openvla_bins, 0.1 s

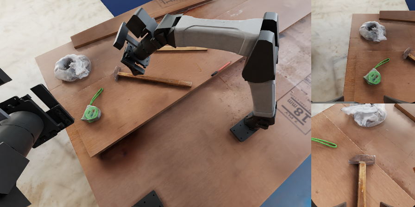R -82 -156 590, -64 19 75, 16 -91 37, 60. L -265 49 345, -43 -30 85, 81 -54 22, 74. Camera 584, 0 -38 -93

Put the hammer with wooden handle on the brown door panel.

128 128 128 128 128 128 214 128 128 128 128 128 128 254
